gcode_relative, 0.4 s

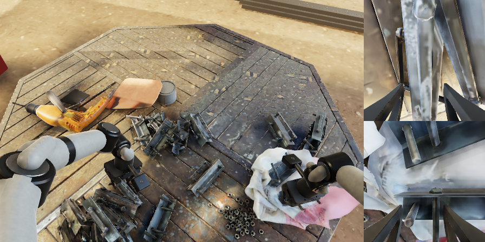R 374 -370 52, 11 18 -98, 27 -95 -14, 47. L 447 162 45, -20 21 -96, -61 74 29, 46. Camera 6 -22 879, 64 -2 -77, -3 -100 0

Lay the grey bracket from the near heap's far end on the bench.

T1 G91 G1 X1.1 Y0.6 Z-5.4 A0.0 B0.0 C0.0 S47.8
T2 G91 G1 X-0.9 Y1.4 Z-6.7 A0.0 B0.0 C0.0 S46.4
